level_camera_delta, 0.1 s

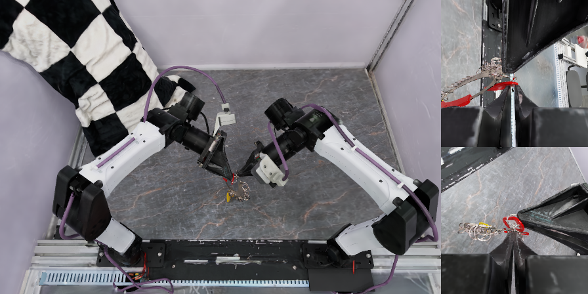R 35 718 325, -77 51 -39, -63 -52 57, 1. L 2 723 329, 86 33 -38, -3 -72 -69, 3. Camera 963, -3 87 49, 100 3 0

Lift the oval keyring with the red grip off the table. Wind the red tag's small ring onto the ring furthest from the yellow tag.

R498497504504500500499 L500499501501499502497
